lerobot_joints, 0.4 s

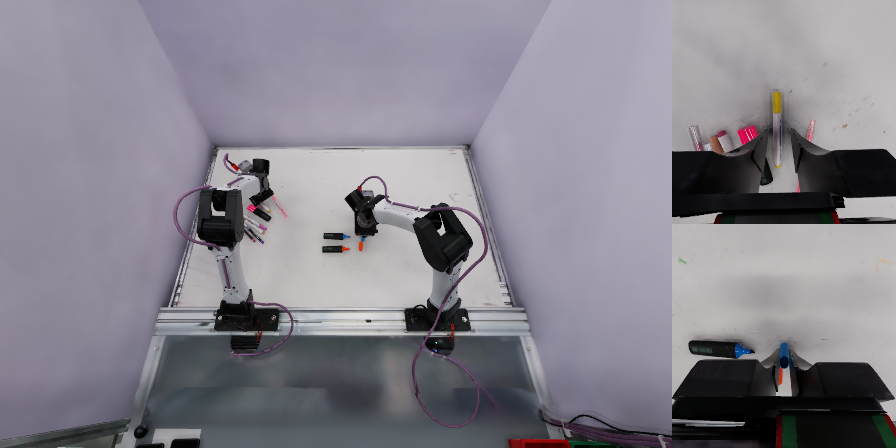R joints 38 110 70 -34 12 36, 307 -82 25, 34 0 -94, 1 -100 0, 15. L joints -3 120 80 -23 -24 -40, 464 323 22, 43 38 -82, 67 -74 0, 35. Camera -170 9 975, 48 1 -88, 0 -100 -1
{"right_j1.pos": 38.0, "right_j2.pos": 109.9, "right_j3.pos": 70.3, "right_j4.pos": -33.6, "right_j5.pos": 12.4, "right_j6.pos": 35.9, "right_grip.pos": 17, "left_j1.pos": -3.5, "left_j2.pos": 120.1, "left_j3.pos": 80.4, "left_j4.pos": -23.3, "left_j5.pos": -24.1, "left_j6.pos": -39.9, "left_grip.pos": 39}

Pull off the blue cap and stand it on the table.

{"right_j1.pos": 37.9, "right_j2.pos": 110.2, "right_j3.pos": 69.8, "right_j4.pos": -34.0, "right_j5.pos": 12.2, "right_j6.pos": 36.2, "right_grip.pos": 0, "left_j1.pos": -3.5, "left_j2.pos": 120.0, "left_j3.pos": 80.3, "left_j4.pos": -24.0, "left_j5.pos": -24.0, "left_j6.pos": -39.9, "left_grip.pos": 38}
